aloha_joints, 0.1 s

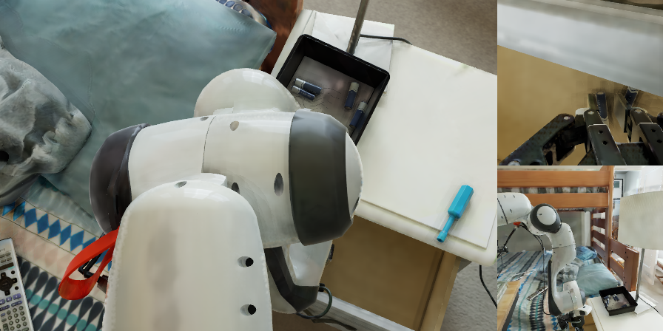R joints 22 77 -16 -101 -72 168 83, 463 13 1, 11 -42 -90, -12 89 -43, 23. Camera 135 13 1123, 38 15 -91, 36 -93 0
[0.384, 1.345, -0.272, -1.761, -1.259, 2.929, 1.450, 0.26]

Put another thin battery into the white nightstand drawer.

[0.395, 1.236, -0.278, -1.866, -1.270, 2.930, 1.438, 0.27]
